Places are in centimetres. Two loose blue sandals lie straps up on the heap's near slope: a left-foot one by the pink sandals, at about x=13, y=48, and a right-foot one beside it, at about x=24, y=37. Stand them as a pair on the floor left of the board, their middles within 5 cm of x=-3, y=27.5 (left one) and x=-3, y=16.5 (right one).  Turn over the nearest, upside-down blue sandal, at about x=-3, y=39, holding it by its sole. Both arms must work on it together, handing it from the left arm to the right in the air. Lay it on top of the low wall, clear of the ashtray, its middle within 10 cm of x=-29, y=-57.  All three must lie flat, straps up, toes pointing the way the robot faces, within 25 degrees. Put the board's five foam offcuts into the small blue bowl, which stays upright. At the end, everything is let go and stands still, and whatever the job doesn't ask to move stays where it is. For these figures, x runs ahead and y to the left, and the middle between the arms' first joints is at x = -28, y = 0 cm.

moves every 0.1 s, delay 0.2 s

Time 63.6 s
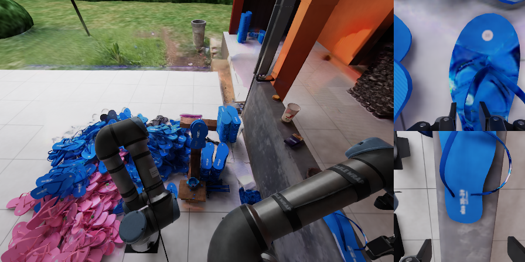C549 R639644253501597474600500501088 L423793343485599493598514489030

L512414503501514497500
L520408503501517496500
L541422501501520495500
L559437498501522494500
L582459494501523494495
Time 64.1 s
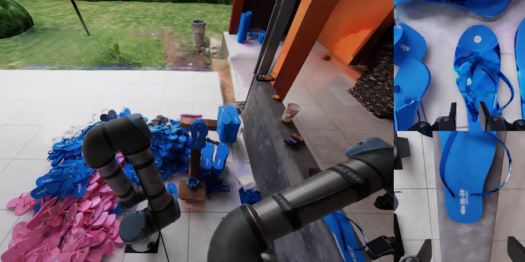C549 R639644253501597474600500501088 L425773344487599494597512480030

L598476492501524494495
L609488490501524494493
L615495490500524494490
L618499490501524494493
L619500489501524494500
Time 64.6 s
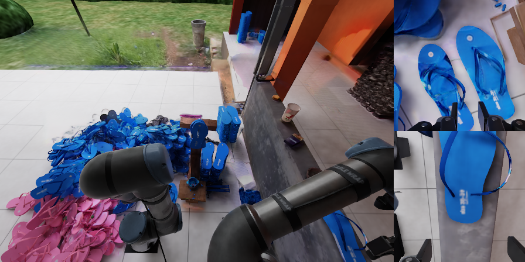C549 R639644253501597474600500501088 L450761343492600498590506457026

L615501489500523494495
L610502489500522495500
L591501490500518496500
L573501492500514497500
L548501494500509498500
